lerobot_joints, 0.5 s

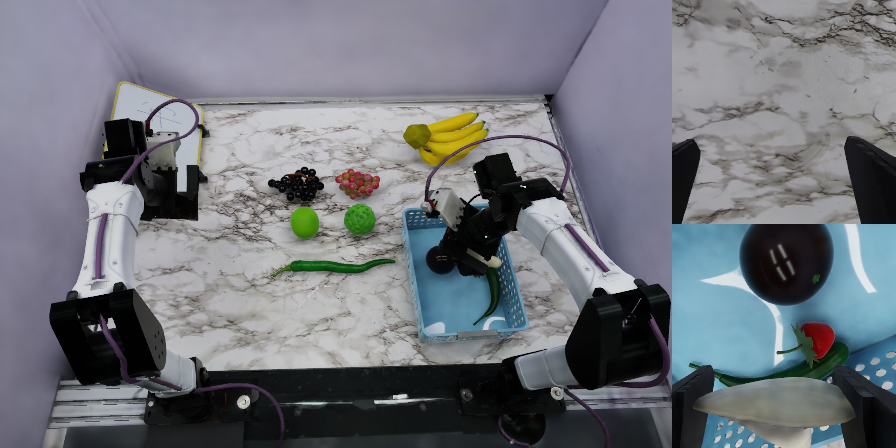R joints 11 83 64 -60 -15 -50, 256 -236 113, 14 29 -95, 89 -46 -1, 71. L joints 10 87 80 -56 6 10, 333 355 173, 46 -2 -89, -3 -100 1, 89. Camera -145 47 964, 49 -2 -87, -3 -100 0
{"right_j1.pos": 11.3, "right_j2.pos": 82.6, "right_j3.pos": 64.1, "right_j4.pos": -59.7, "right_j5.pos": -15.1, "right_j6.pos": -50.1, "right_grip.pos": 80, "left_j1.pos": 10.3, "left_j2.pos": 87.3, "left_j3.pos": 79.6, "left_j4.pos": -55.6, "left_j5.pos": 6.1, "left_j6.pos": 10.0, "left_grip.pos": 100}

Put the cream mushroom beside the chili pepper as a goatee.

{"right_j1.pos": 19.0, "right_j2.pos": 79.9, "right_j3.pos": 70.0, "right_j4.pos": -63.9, "right_j5.pos": -10.9, "right_j6.pos": -33.3, "right_grip.pos": 35, "left_j1.pos": 10.3, "left_j2.pos": 87.3, "left_j3.pos": 79.6, "left_j4.pos": -55.6, "left_j5.pos": 6.1, "left_j6.pos": 10.0, "left_grip.pos": 100}
